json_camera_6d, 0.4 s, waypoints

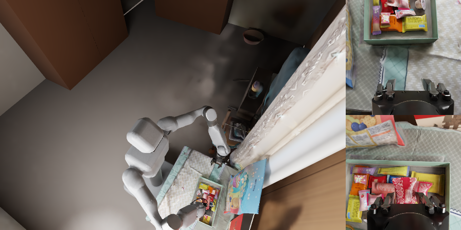R 278 786 1566, 34 40 85, -28 91 -32, 44. L 388 483 1742, -10 67 73, -92 -35 20, 56. Camera 1858, 0 -54 -84
{"right": {"position": [0.278, 0.786, 1.566], "rotation": [0.899, 0.127, -0.419, -0.276, 0.908, -0.316], "gripper": 0.044}, "left": {"position": [0.388, 0.483, 1.742], "rotation": [-0.387, 0.653, -0.651, -0.917, -0.346, 0.199], "gripper": 0.056}}

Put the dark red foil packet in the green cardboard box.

{"right": {"position": [0.311, 0.778, 1.619], "rotation": [0.858, 0.167, -0.486, -0.324, 0.909, -0.260], "gripper": 0.041}, "left": {"position": [0.388, 0.483, 1.741], "rotation": [-0.387, 0.653, -0.651, -0.917, -0.346, 0.198], "gripper": 0.057}}
